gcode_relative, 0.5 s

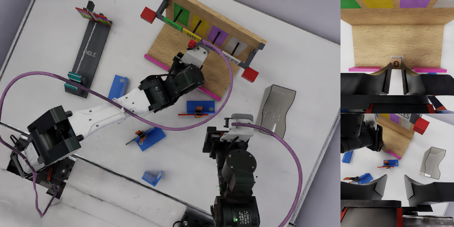R 323 -177 179, 73 28 -62, 36 -93 0, 54. L 460 -21 41, 70 -9 -71, -13 -99 -1, 29. Camera 288 -41 865, 3 1 -100, 39 -92 0

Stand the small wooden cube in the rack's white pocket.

T1 G91 G1 X0.0 Y0.0 Z0.0 A0.0 B0.0 C0.0 S54.2
T2 G91 G1 X-0.1 Y0.2 Z-2.0 A0.0 B0.0 C0.0 S0.0
